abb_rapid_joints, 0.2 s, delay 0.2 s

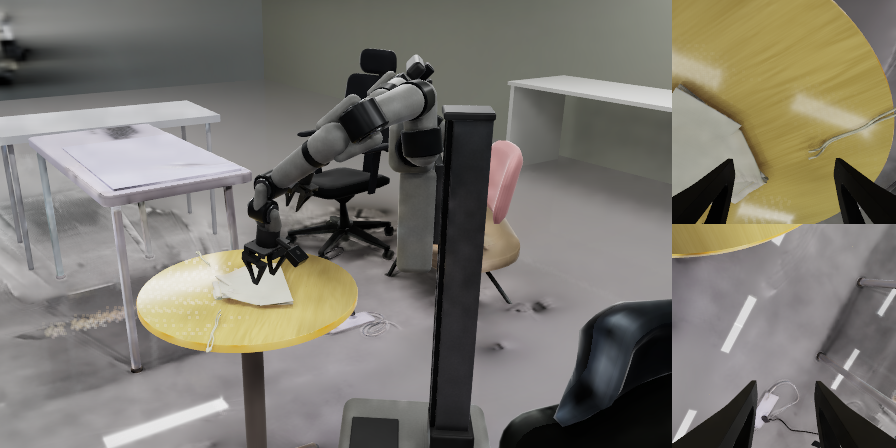R joints -27 96 -46 -133 16 36 -24, 418 -341 120, 35 0 -94, 88 -35 33, 36. L joints -84 60 -99 -100 -90 -44 -3, 398 250 138, 14 -8 -99, 47 88 -1, 62. Torso joints 583. Base. Camera 87 1714 815, 9 -94 -34, -100 -9 0
T_ROB_R: MoveAbsJ [-27.1,96.0,-46.4,-132.7,15.5,36.0,-24.3], vmax, fine, tool0;
T_ROB_R: g_MoveTo 35.8;
T_ROB_L: MoveAbsJ [-83.8,60.2,-99.4,-99.9,-90.0,-44.5,-2.9], vmax, fine, tool0;
T_ROB_L: g_MoveTo 62.3;
Set_torso [582.5];
Set_base [0.0,0.0,0.0];

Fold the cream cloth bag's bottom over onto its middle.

T_ROB_R: g_MoveTo 36.5;
T_ROB_L: MoveAbsJ [-84.2,60.3,-99.6,-100.1,-90.0,-44.5,-2.9], vmax, fine, tool0;
T_ROB_L: g_MoveTo 63.7;
